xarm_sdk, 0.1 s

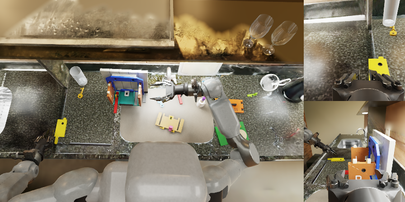R 455 -12 217, 1 97 -26, 100 -1 1, 76. L 275 559 42, 81 3 -59, 1 -100 -4, 25. Camera 50 -5 1217, 33 -1 -94, 1 -100 1
right.set_servo_cartesian([454.6, -12.3, 216.6, 178.4, -74.9, 90.8])
right.set_gripper_position(724)
left.set_servo_cartesian([274.9, 558.8, 41.8, -176.2, -53.8, -2.7])
left.set_gripper_position(239)

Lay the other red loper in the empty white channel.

right.set_servo_cartesian([454.6, -12.2, 216.5, 178.7, -74.9, 90.6])
right.set_gripper_position(722)
left.set_servo_cartesian([297.5, 528.2, 47.0, -179.1, -59.0, -1.8])
left.set_gripper_position(232)
